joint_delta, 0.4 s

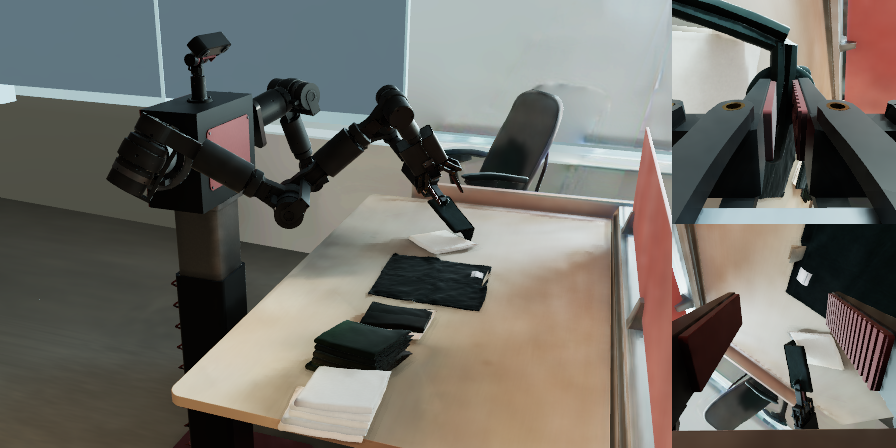R joints -24 97 107 -73 21 99 95, 612 77 309, 32 55 -77, -81 -26 -52, 58. L joints 83 82 -144 -95 -72 82 -31, 503 550 133, 68 -60 -43, 32 -28 90, 9. Camera 936 -1677 868, -32 88 -34, 94 34 0

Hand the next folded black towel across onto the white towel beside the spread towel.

R500500500500500500500502 L515533507475508494502491
